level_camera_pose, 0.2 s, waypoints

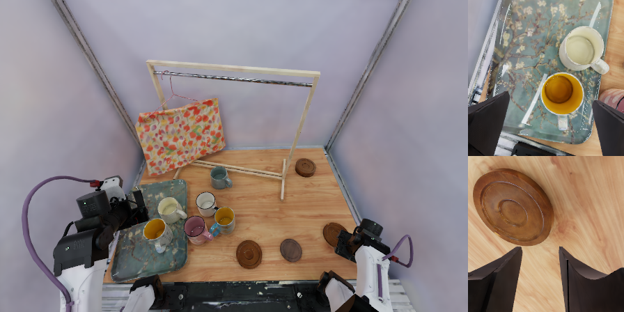R 409 811 223, 28 94 22, -46 33 -83, 41. L -366 592 264, -21 66 72, 96 0 29, 90. Camera 873, -2 75 66, 100 3 0
R602703306528594522454533417041 L408648316479566572596500529090

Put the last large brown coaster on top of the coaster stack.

R602708306528594522454533418025 L409648316479566572596500529090
